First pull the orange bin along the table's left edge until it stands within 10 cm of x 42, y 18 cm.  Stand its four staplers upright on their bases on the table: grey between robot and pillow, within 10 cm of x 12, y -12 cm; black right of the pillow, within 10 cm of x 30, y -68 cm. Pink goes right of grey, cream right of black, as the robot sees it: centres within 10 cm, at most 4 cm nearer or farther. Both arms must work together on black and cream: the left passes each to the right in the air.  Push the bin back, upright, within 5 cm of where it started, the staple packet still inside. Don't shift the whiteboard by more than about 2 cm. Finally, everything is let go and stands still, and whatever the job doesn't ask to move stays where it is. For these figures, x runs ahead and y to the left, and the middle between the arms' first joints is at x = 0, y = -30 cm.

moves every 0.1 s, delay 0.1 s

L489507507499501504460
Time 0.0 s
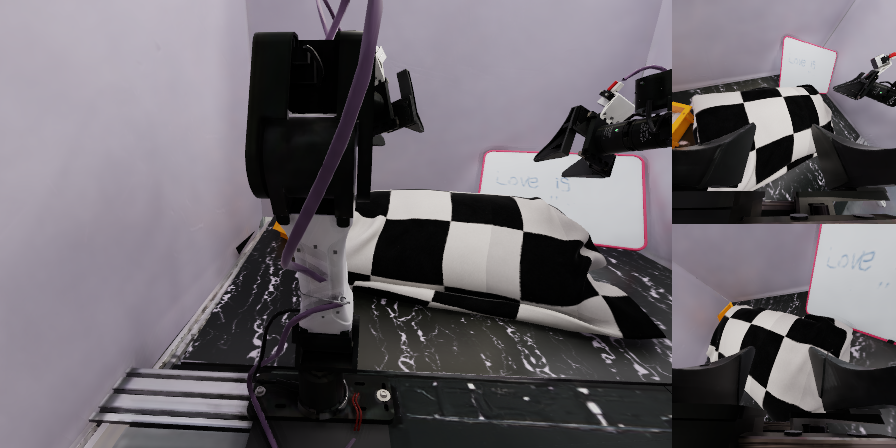C522 R620535430468530590589542518087 L534519420565517574574462445086

L477513515499502508460
L476514516499502509470
L471512519500503511500
L472506516502505512500
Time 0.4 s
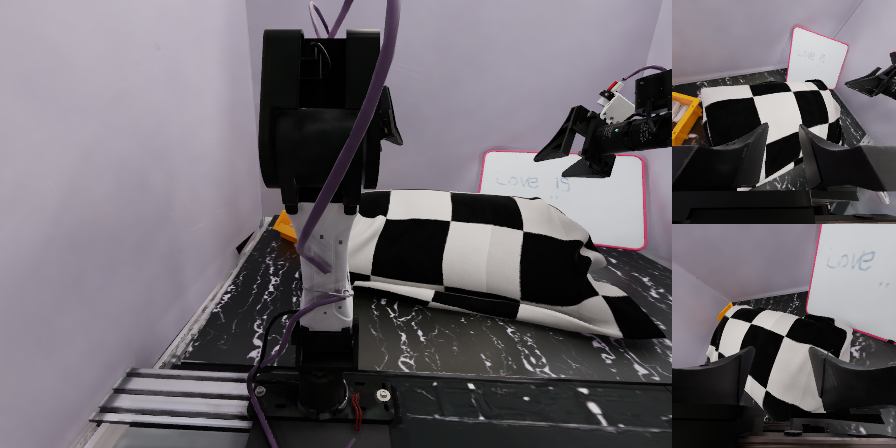C522 R620535430468530590589542518087 L528527424562526574577463448046

L469503518504507513500
L466507520503507514500
L466512520502507515500
L467513519502508515500
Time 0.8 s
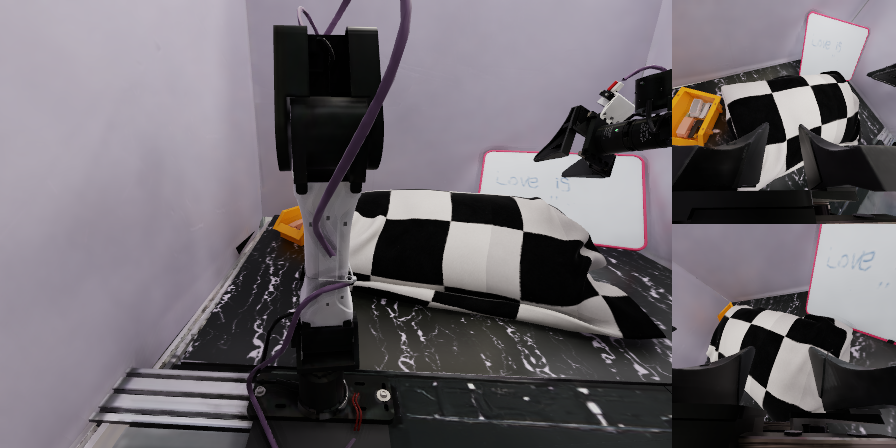C522 R620535430468530590589542518087 L517531432561533572579471447046

L468514518502508515500
L467514518502508515500
L468515518501508515500
L469517519501508515500
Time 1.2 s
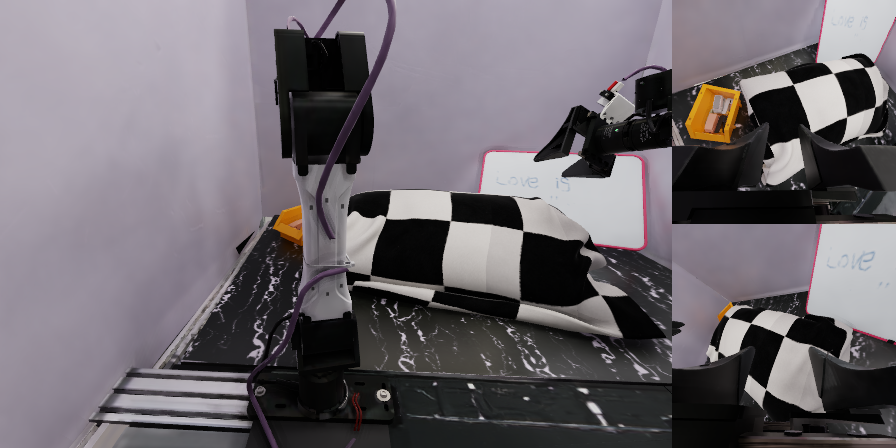C522 R620535430468530590589542518087 L506537439558543569581481444046

L469519519501508514500
L470521518501507514500
L470523518501506514500
L471525519501506515500
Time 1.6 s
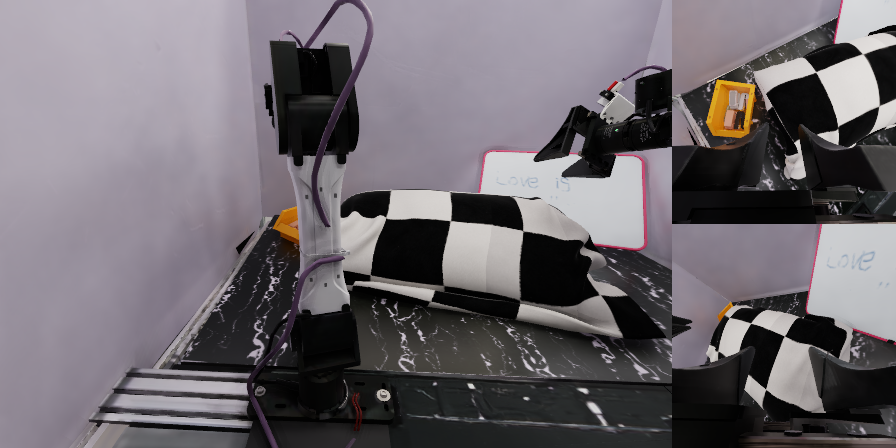C522 R620535430468530590589542518087 L497546445556551565579490440046

L472526519501505515500
L475530519501505515500
L478530517501504513500
L481527515501503512500
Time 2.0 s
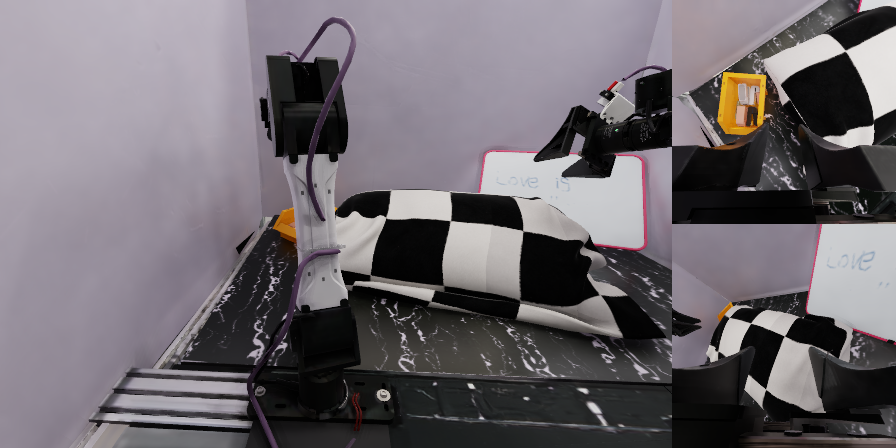C522 R620535430468530590589542518087 L491557450552559561577498437046

L483520514503503510500
L485514514504502509500
L487509514505502508500
L489507513505502507500
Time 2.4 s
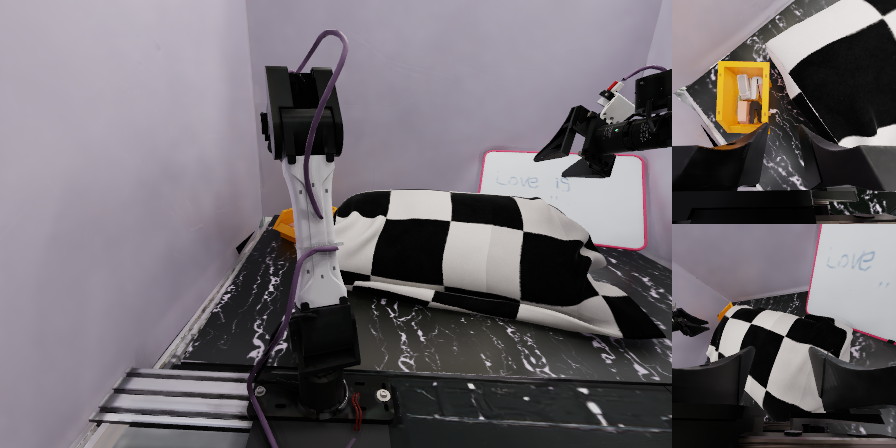C522 R620535430468530590589542518087 L488565452549564559576502435046

L490507512504502506500
L492506511504502505500
L493505511503502504500
L493505510503501504500
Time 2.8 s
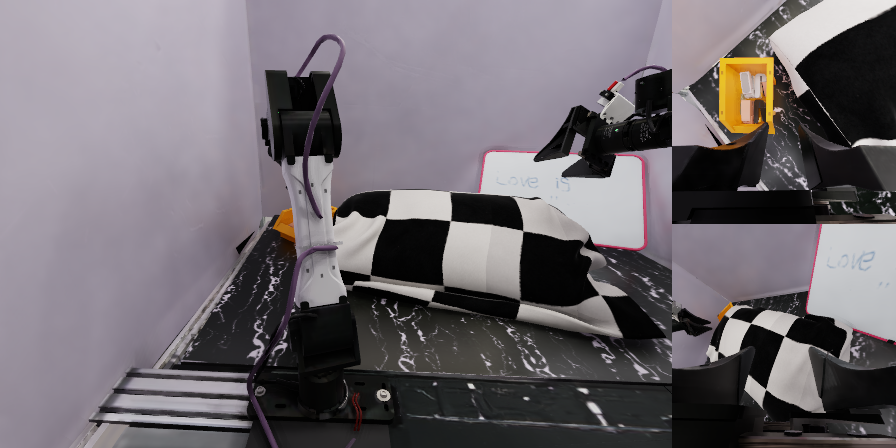C522 R620535430468530590589542518087 L486568454547566559575505435046

L493504510503501504500
L494501510504501504500
L495498509504502503500
L497497508504502502500
